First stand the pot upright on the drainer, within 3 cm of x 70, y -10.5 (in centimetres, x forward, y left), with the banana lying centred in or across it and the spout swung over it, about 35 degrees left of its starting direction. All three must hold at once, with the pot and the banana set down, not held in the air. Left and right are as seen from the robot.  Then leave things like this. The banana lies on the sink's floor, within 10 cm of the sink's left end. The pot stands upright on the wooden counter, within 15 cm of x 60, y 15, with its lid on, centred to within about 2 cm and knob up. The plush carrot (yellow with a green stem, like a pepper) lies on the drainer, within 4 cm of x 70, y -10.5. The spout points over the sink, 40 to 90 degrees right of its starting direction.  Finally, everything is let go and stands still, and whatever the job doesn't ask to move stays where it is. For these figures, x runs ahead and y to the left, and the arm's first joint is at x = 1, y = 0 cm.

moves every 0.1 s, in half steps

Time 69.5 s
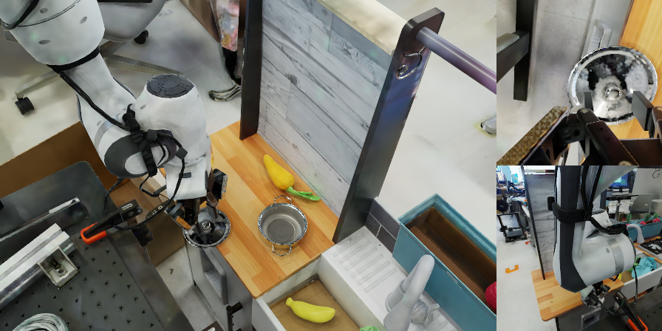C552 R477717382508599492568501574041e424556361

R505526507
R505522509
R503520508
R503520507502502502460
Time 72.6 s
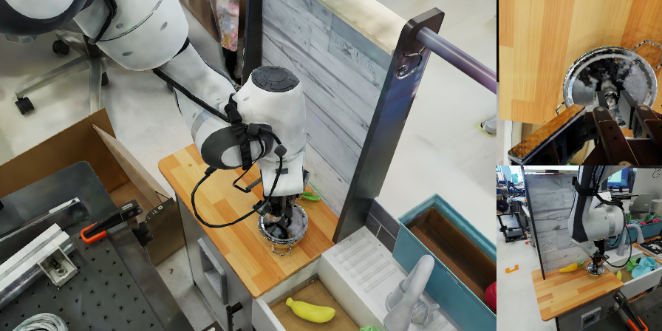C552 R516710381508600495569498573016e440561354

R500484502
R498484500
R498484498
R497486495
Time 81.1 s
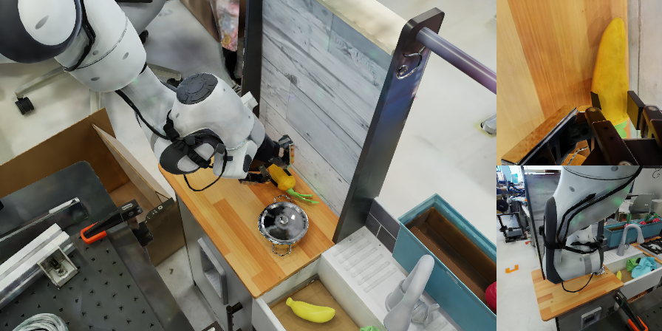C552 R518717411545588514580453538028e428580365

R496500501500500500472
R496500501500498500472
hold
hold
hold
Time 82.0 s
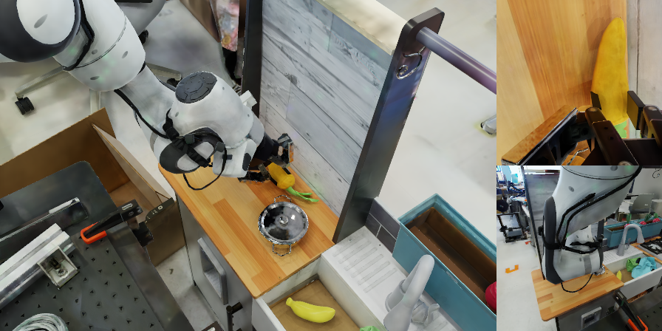C552 R518716412545588514579453539028e428579365

R494414475
R485402447
R478396426498496502490
R475408422498494502490
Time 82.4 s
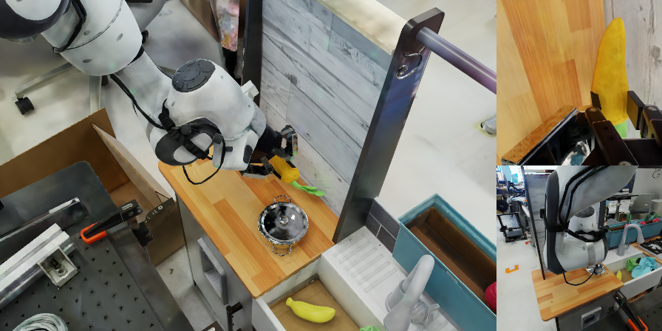C552 R519706407547587514579452538028e428570363

R474424428497494504490
R475444448499494504490
R476460468499494504490
R478472485
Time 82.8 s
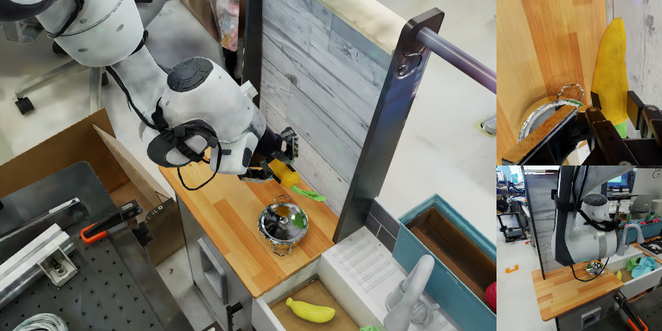C552 R518700400545588514579453539028e431561359

R481478491
R485482494
R489482494
R491484493
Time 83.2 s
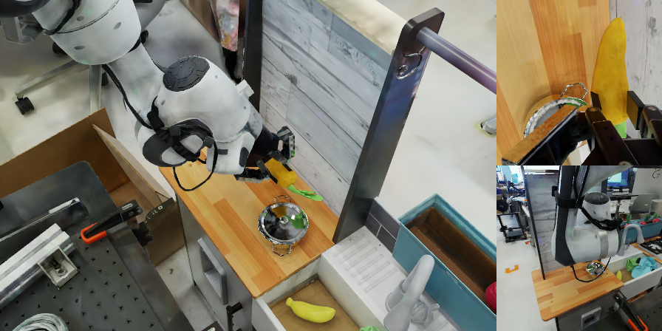C552 R516699400545588515579453540028e432559359

R497486495
R499492496
hold
hold
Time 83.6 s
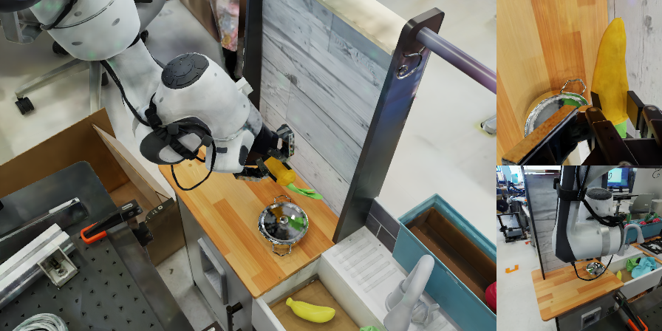C552 R516697399544588515579453541027e432557357

R500504500
R502504502
R502504502
R502504502
R502504502
R502504502
R502504502
R502504502
R507494483
R511484465
R513466425500496500490
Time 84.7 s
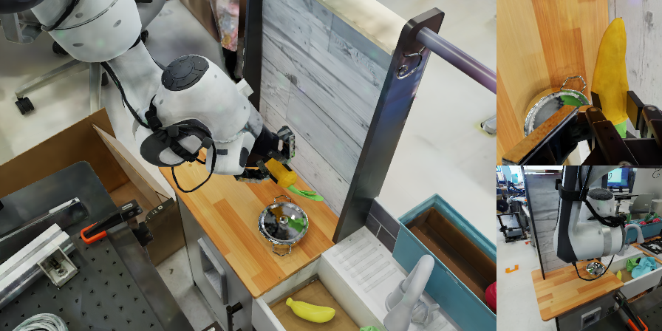C552 R516697397545588515578453541027e434556355

R512446391500494500490
R522446366500488502490
R529452355501486504490
R545480361501480504490
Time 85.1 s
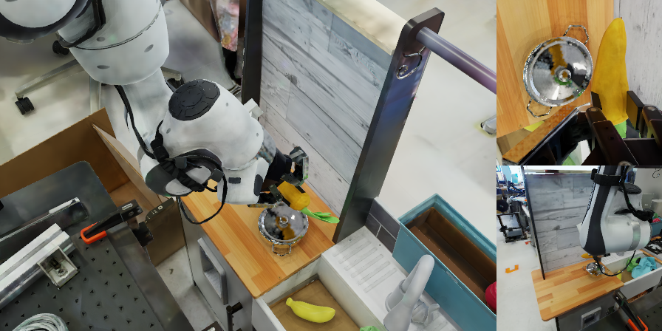C552 R521693383545588517576452544027e444550345

R558508369502476502490
R573538391500470502490
R582562411500466500490
R594582437500462500490
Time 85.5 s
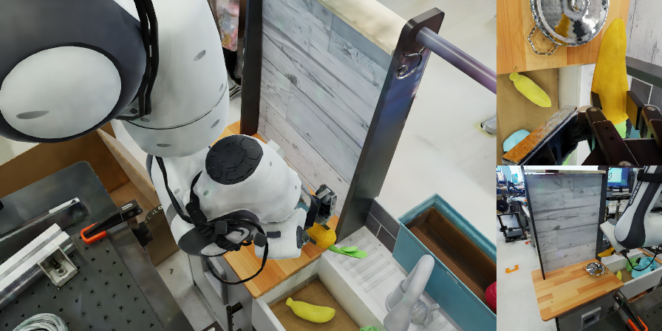C552 R532696362540588524568454556027e462551321

R607600459502458500490
R606600479502464500490
R602592491502470500490
R588574505500480498490
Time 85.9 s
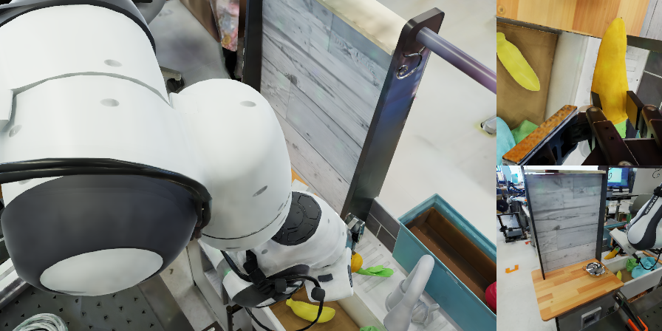C552 R545707356535588531557453568027e472564305

R574560517500484500490
R552552520500490500490
R534546517500494500490
R521542507
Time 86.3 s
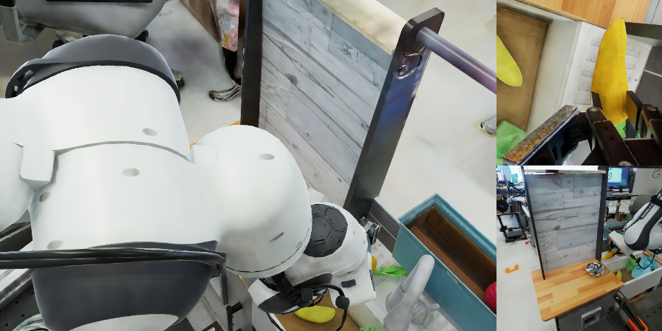C552 R551713359534588533553452570026e475573302

R512540502
R510532499
R510522499
R508516499
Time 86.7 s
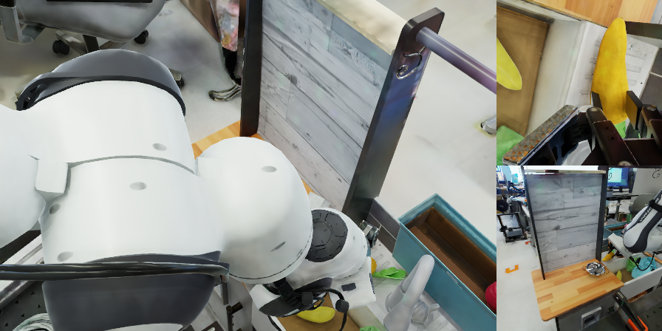C552 R552715359534588534553452570026e475576302

R508514499
R507514497498498502528
R507514497498498502528
R505514497500500502530
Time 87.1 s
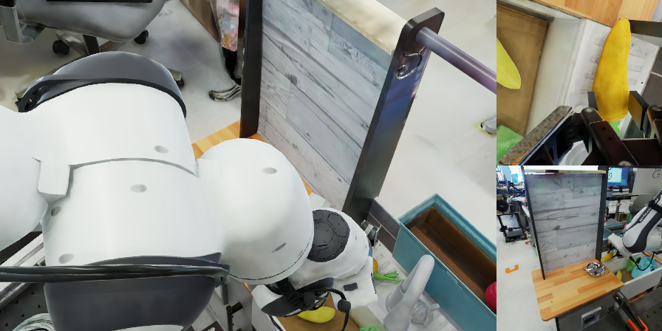C552 R552716359534588533553453571038e475576302

R502510498500500502521
R502506498500500502512
hold
hold
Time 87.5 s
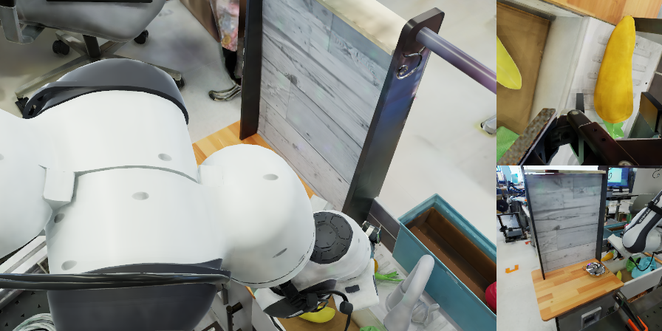C552 R553717359534588533553453571055e476578301

hold
hold
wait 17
R489476490
R480454483
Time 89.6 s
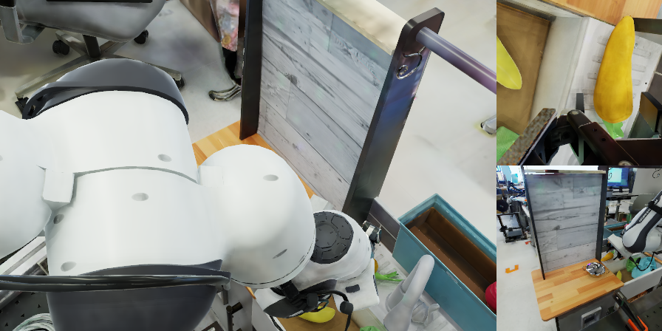C552 R552717358533588533553453571055e475576301

R470422469
R461396460
R439378445500500498521
R417370433500500498521
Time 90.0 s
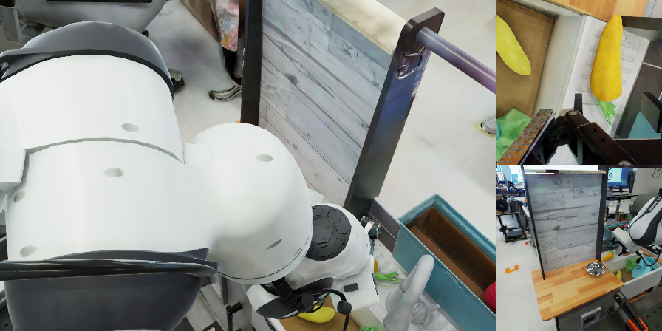C552 R550707354533588533553453571058e474567298

R395390430500502500526
R381412430500502500517
R395434444502502500508
R413450457
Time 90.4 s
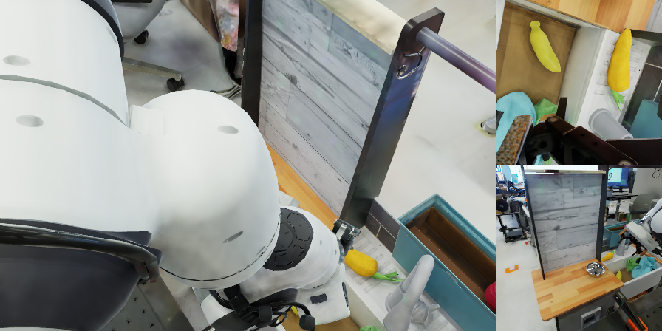C552 R536695345533589533553454571084e469551292

R449464474
R478472487
R496478497
R506482501
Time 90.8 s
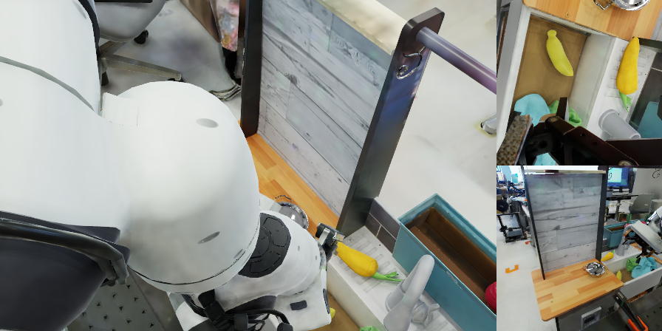C552 R528692342531589533553455572084e466546290

R510486501
R510488501
R508490501
R506492499
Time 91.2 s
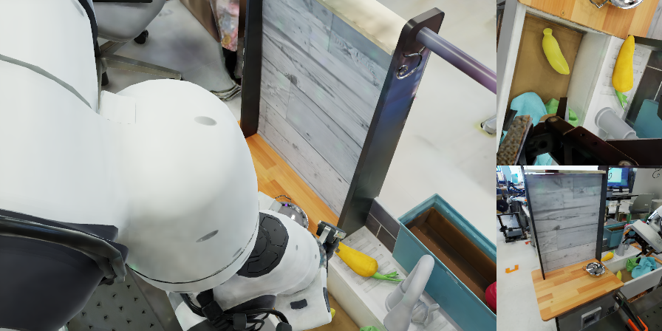C552 R529691342533588534552453571084e466545290

R504496499
hold
hold
hold
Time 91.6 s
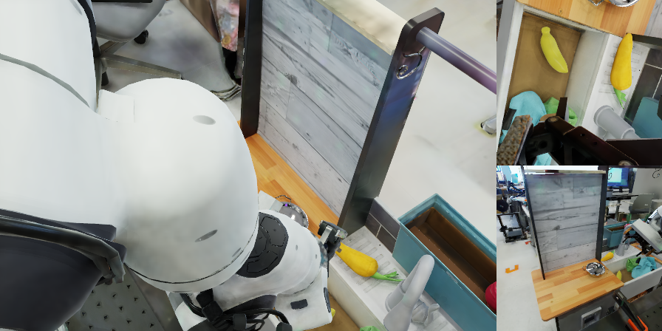C552 R530690342534588534553453570084e466545290

hold
hold
hold
hold
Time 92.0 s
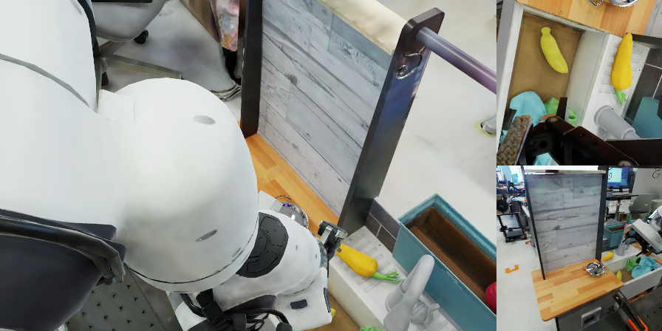C552 R529690342534588534553453570084e466545290

hold
hold
hold
hold
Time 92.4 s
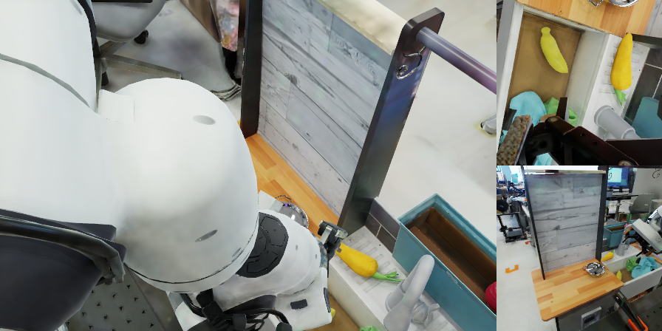C552 R529690342534588534553453570084e466545290

hold
hold
hold
hold
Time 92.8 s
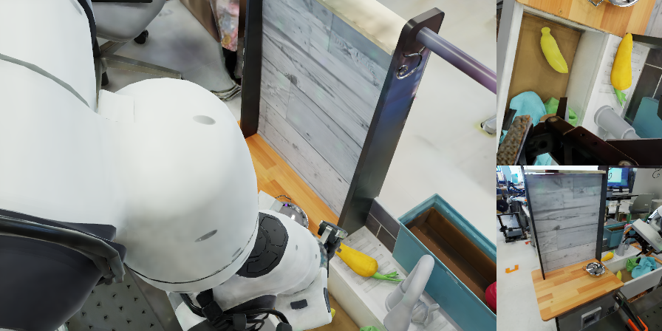C552 R529690342534588534553453570084e466545290

done
